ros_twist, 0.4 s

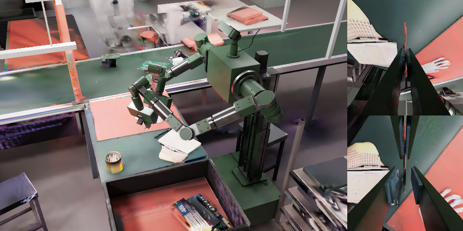R 437 -39 126, 31 21 -93, 57 -82 1, 21. L 474 -13 117, -29 -20 -94, 58 -82 -1, 3. Camera 863 1477 1233, -28 -78 -56, -94 34 0

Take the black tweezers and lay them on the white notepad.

right_twist: {linear: {x: -0.037, y: -0.052, z: 0.057}, angular: {x: -0.01, y: 0.03, z: -0.07}}
right_gripper: {position: 0.026}
left_twist: {linear: {x: -0.001, y: 0.001, z: -0.001}, angular: {x: 0.00, y: 0.00, z: -0.01}}
left_gripper: {position: 0.000}
